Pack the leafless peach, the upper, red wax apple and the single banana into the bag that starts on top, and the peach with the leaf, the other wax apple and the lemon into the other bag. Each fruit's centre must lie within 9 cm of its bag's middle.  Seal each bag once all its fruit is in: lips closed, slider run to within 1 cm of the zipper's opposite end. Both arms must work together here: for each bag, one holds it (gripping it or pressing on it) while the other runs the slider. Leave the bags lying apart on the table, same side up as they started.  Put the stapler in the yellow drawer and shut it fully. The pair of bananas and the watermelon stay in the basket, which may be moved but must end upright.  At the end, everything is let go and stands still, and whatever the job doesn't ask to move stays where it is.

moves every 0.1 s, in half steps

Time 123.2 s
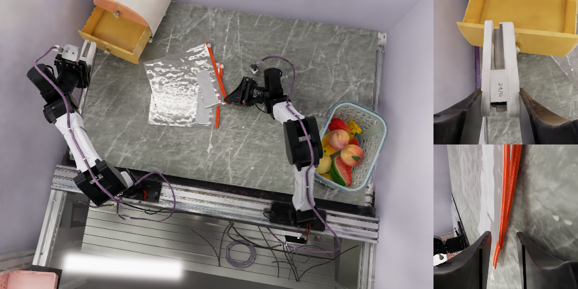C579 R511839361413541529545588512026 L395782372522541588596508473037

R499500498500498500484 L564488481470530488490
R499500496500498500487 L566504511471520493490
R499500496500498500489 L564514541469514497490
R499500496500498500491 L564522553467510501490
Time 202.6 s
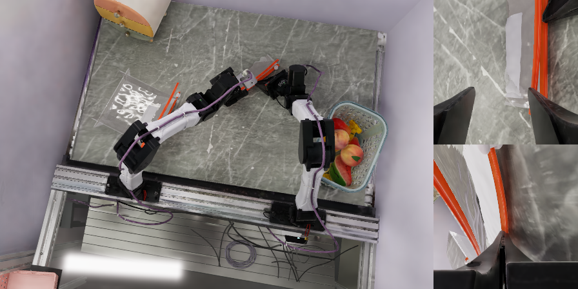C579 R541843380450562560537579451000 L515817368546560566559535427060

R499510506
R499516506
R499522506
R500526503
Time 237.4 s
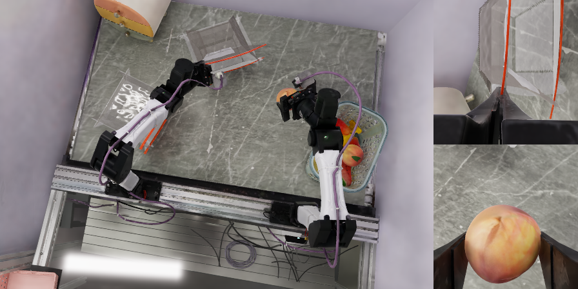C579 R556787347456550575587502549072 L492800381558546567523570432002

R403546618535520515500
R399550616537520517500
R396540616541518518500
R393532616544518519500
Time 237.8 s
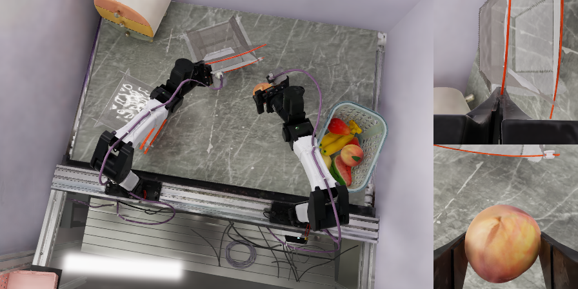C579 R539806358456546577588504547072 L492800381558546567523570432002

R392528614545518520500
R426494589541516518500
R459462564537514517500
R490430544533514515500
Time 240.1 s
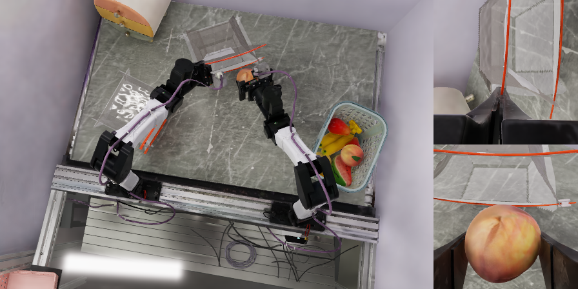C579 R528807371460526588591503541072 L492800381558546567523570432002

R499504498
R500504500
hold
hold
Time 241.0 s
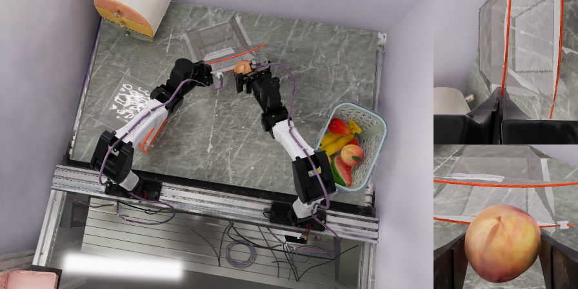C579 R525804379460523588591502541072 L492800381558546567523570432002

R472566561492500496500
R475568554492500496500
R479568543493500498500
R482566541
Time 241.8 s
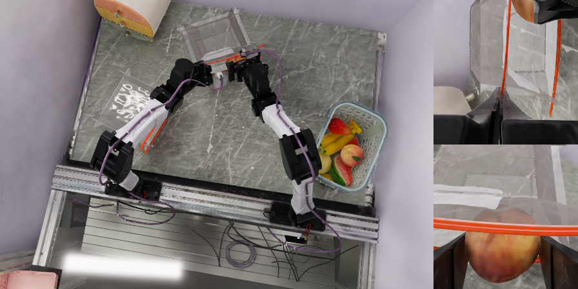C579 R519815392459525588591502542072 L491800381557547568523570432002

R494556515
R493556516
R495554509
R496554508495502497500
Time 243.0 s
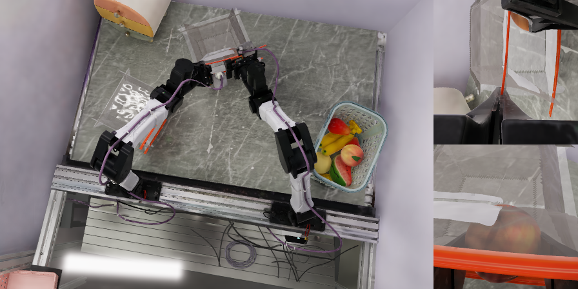C579 R517819396459524588591502542072 L492800381558547567523570432002

R502544499493502498500
R502542499493502498500
R503536497493502498520
R503528495493502498520
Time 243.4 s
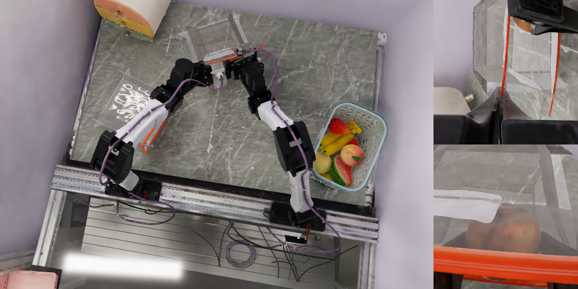C579 R516822396459524588591503542082 L492801381557547567523570432002

R503522495493502498516
R503514495 L500496500
R506512495 L500494500
R506512495 L500494500
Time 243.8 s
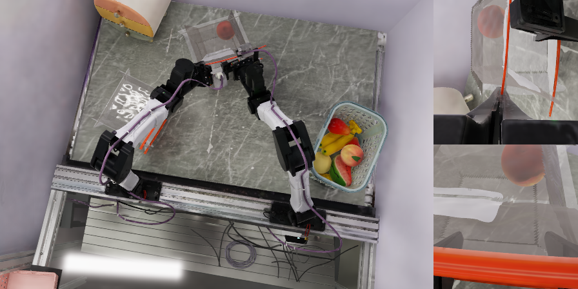C579 R516823396459525588591503541090 L492801381557547567523570432002

R506512495 L500494500
R505512496 L498494501
R505512496 L498496501
R505510496 L498494501
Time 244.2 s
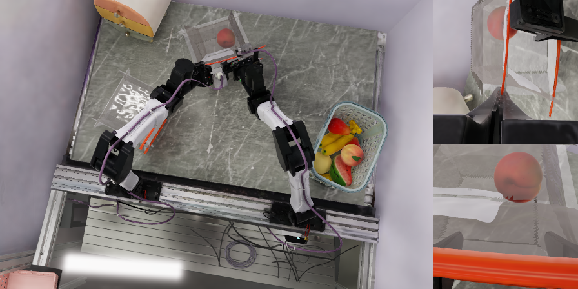C579 R516823396459525588591503541090 L492801381557547567523569432002

R506510498 L500494500
R506508498 L501494502
R506506498 L501492502
R506506498 L500492503
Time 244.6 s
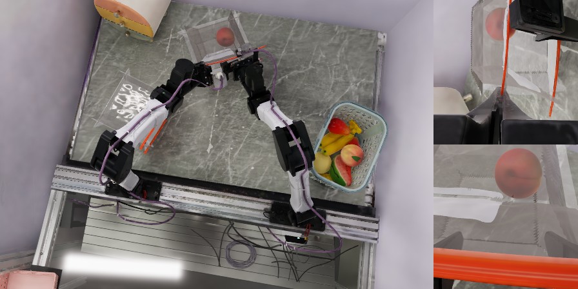C579 R516823396459526588591503541090 L492801381557547567523569431002

R506506498 L500492503
R506506498 L500492503
R506506498 L501492502
R504506499 L501492502
R504506499 L500492503
R504506499 L500492503
R504506499 L500494503
R504506499 L501494502
R504506499 L500494503
R504506499 L500494503
R508492488 L500494503
R514476479 L501494502
R517460468 L500492503
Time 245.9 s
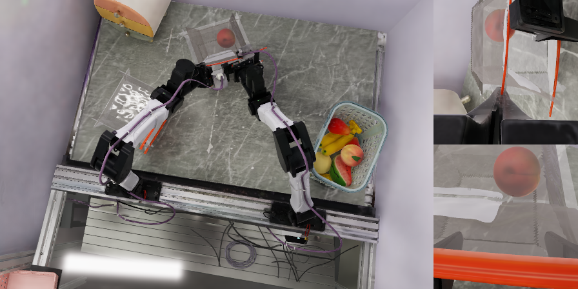C579 R518824394461527588592503539090 L493802380559548565522568430002

R517442463 L497490505
R513426456503494500500 L490490510506494501499
R512412451507492502500 L489492512504494502499
R516408443509492505500 L489492509504494502499
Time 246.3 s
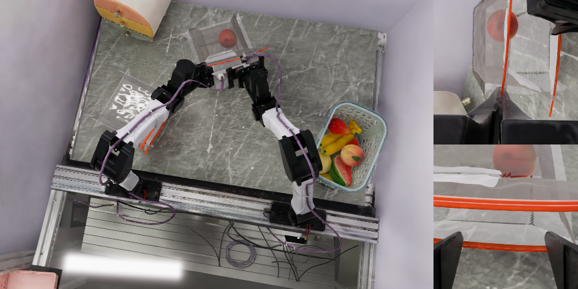C579 R522820386463533587592502538091 L493801380559546566523569431002

R518406434511490507500 L489496506
R522410423514490507500 L493500501
R524396421519490510500 L500516490493504504499
R548370432525488508500 L506530482487508506499
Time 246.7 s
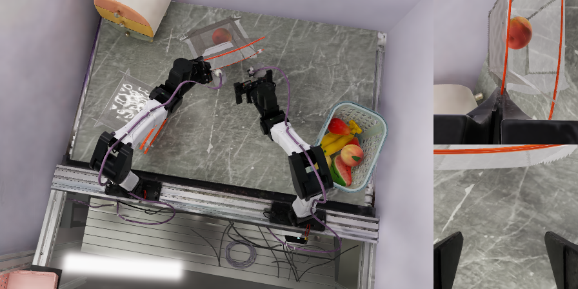C579 R530821370466542584593501537091 L491796383556541572527573437002

R572352446524484504500 L508534481487508506499
R595344456523480499494 L509532482487508506499
R604352454519478495494 L507530484487506506499
R598374440512472490491 L504528486488504504499
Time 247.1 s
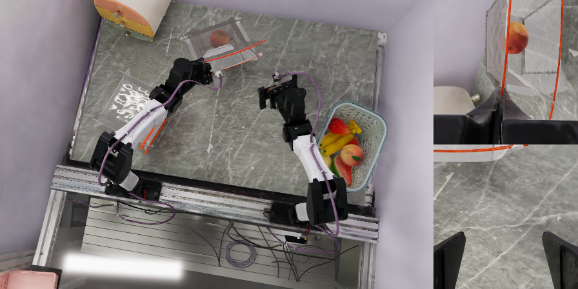C579 R551806362468541585593497536085 L491797382558543569525571435002

R592392433508468488495 L501524492493502504499
R591402431504466486493 L499520496494500502499
R591398434507466486500 L499516498
R593392440511464486494 L497514500
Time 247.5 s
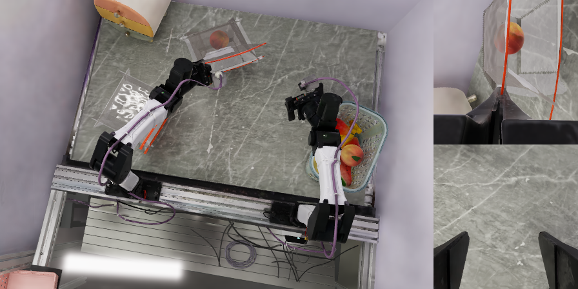C579 R572802349468552579591494541077 L492798381558545568524570433002

R594390441516462485500 L498512501
R594402438517462483494 L498512501
R596414437516460482500 L498512501
R597424439515460480493 L498512501
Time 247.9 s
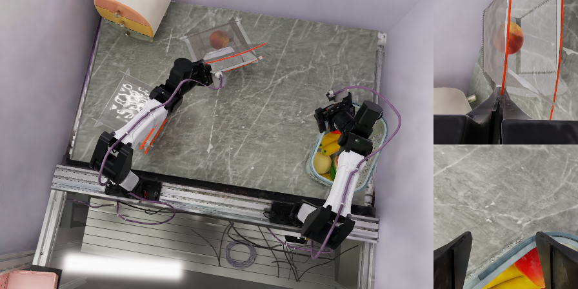C579 R594796337468559574588489546070 L492799381558545568524570433002

R600432442515460480495 L498510501
R604444444515460480493 L497508500
R605450442514460479500 L497506500
R563448469519466485500 L497504500
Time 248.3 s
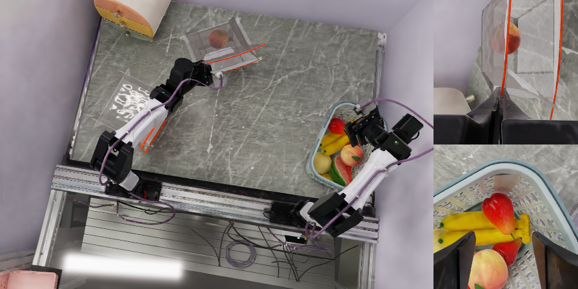C579 R616794324468567567582485555063 L492800381558546567523570432002

R519448498522470489500
R482448520526476494500
R480442532529482497500
R489440537530488496500
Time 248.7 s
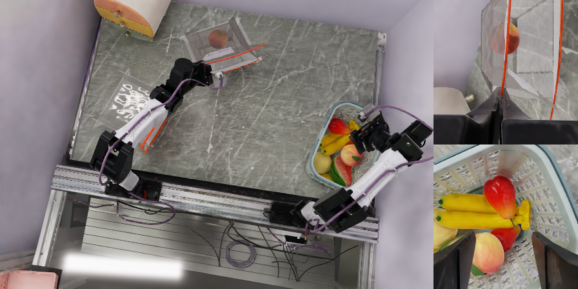C579 R617795320463568563578485561063 L492800381558546567523570432002

R492440540530490496500
R493444539529492497500
R494456531523494499500
R495470522516496500500
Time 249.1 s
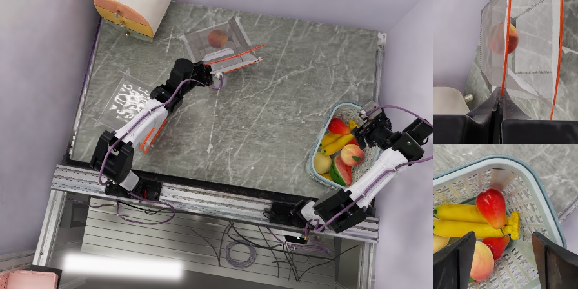C579 R617790324462563568576478562063 L492800381558546567524569432002

R496482511510498500500
R497490505
R498496501
hold
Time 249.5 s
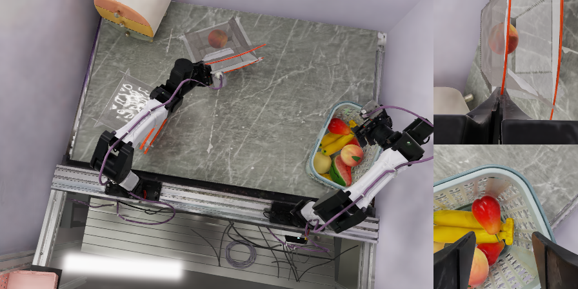C579 R616788326462560570575475562063 L492800381558546567524569432002

R499502496
R499504496
R499506496
R500506497
R500506497
R500506497
R500506497
R500506497
R489534499495502504500
R480562501495504504500
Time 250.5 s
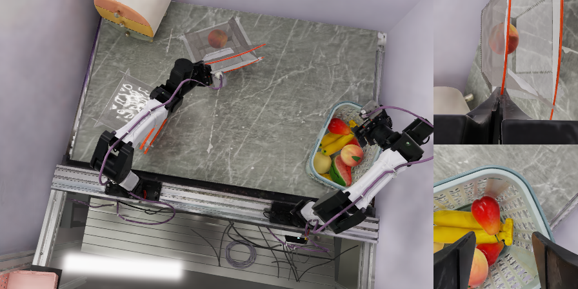C579 R615789326461560570575476562063 L491800381557546567524569432002

R476574502494504505500
R485578510496504501500
R502578519
R508590522497504497500
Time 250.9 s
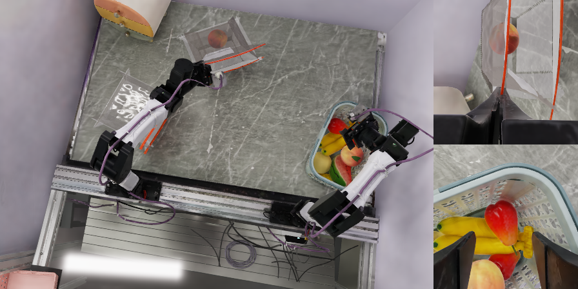C579 R610801326459560569575480563063 L491800381557546568524570432002

R508596522497504497500
R512574521499504496500
R515576521499504496500
R516572520497506497500
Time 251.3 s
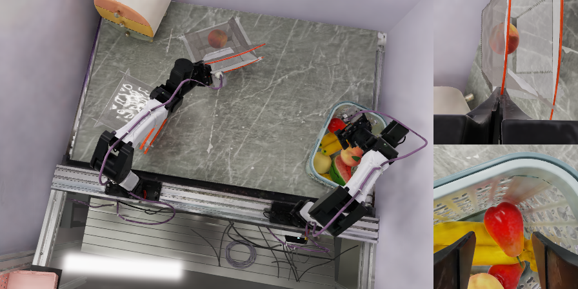C579 R610811328459560569575479562063 L491800381557546568524570432002

R514568517496504498500
R511564514496504498500
R513556513
R510554510
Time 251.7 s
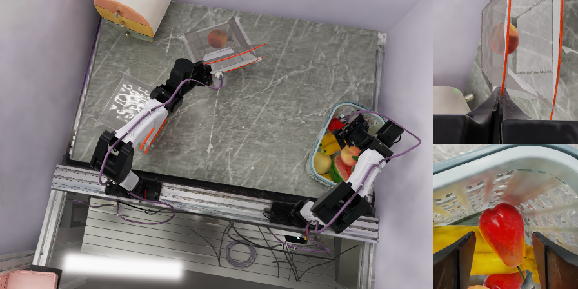C579 R610817330460560570575478562063 L491800381557546568524570432002

R509548508494504499500
R508544506494504499500
R508542504494504499500
R507544502493504501500
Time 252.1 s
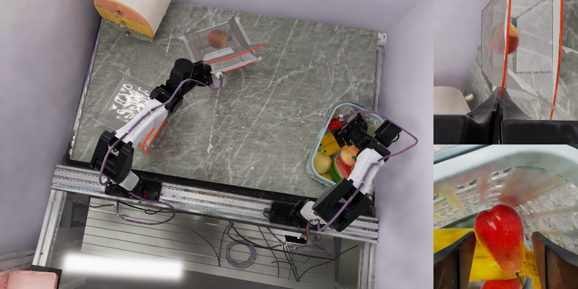C579 R611820331461560570575477562063 L491800381557546568524570432002

R506546501493502501500
R504544502494502502500
R503538497494502502500
R503532497494502502500
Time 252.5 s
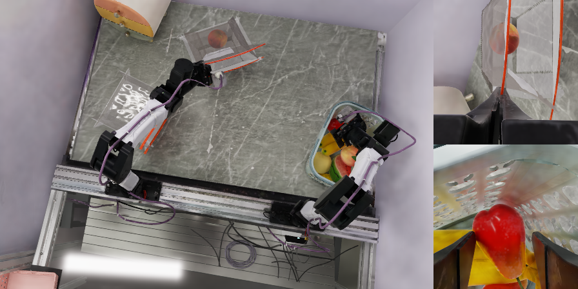C579 R611823332461560570576478562063 L491800381557546568524570432002

R503526497496502501500
R503526497496502501500
R503526497496502501500
R503524497494502502500
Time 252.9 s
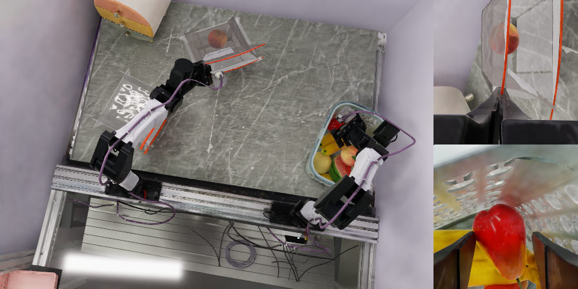C579 R611824332461560570576478562063 L491800381557546568524570432002

R503522497496502501500
R504514499
R504506499
hold
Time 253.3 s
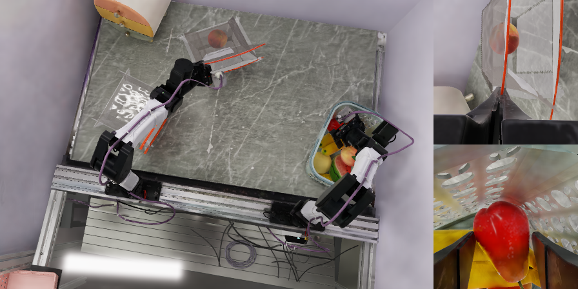C579 R611826331460561569576480562063 L491800381557546568524570432002

R503500500499502498494
R503500500499502498494
R503500500499500498489
R501500502499500498489
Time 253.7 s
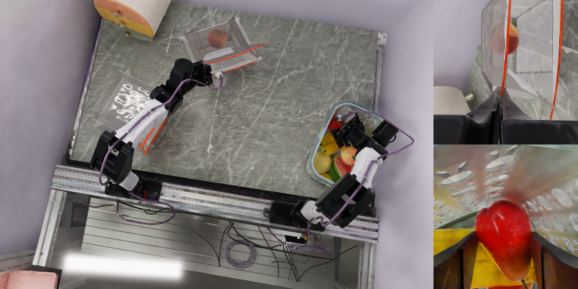C579 R611826331461561569577480561057 L491800381557546568524570432002

R501498502500500500489
R500498500500500500489
R500498500500500500489
R500498500500500500494
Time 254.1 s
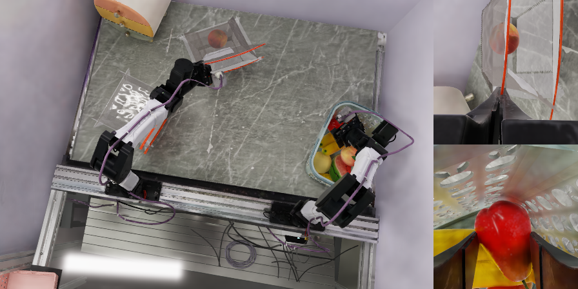C579 R611826331461561569576480561055 L491800381557546568524570432002

R500498500500500500494
R500498500500500500494
R500498500500500500504
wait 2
R500480497
R499462493
R500438487
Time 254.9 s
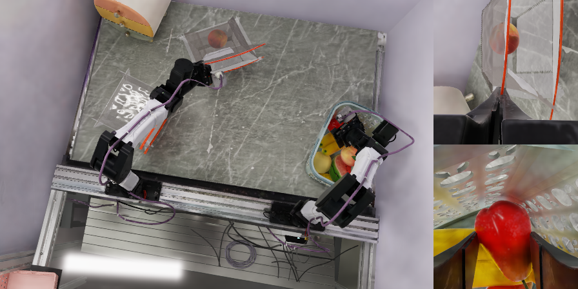C579 R611826331461562568577481561055 L491800381557546568524570432002

R499416483
R502388477
R505372475506498498500
R506364469506498498500
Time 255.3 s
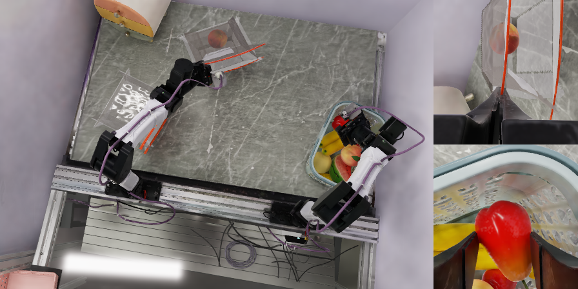C579 R612812330462562568576479561055 L491800381557546568524570432002

R502364465
R495366463504498502500
R490366462505496503500
R485374469504496505500
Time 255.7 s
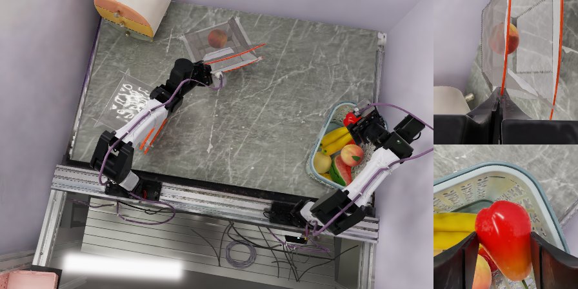C579 R615793328465563570576476560055 L491800381557546568524570432002

R481380474504496507500
R476388481503496510500
R479400484502496512500
R433428513504502520500
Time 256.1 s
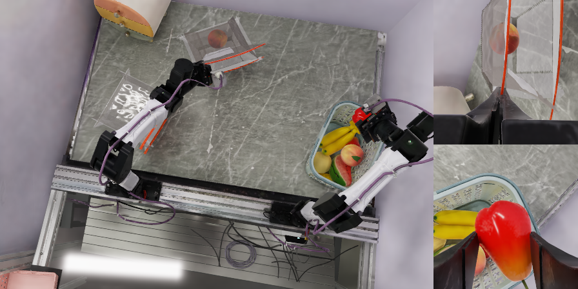C579 R616776326466562571576473560055 L491800381557546568524570432002

R388448540509508526500
R347462563512512534500
R340456576518520532500
R361446585521528529500
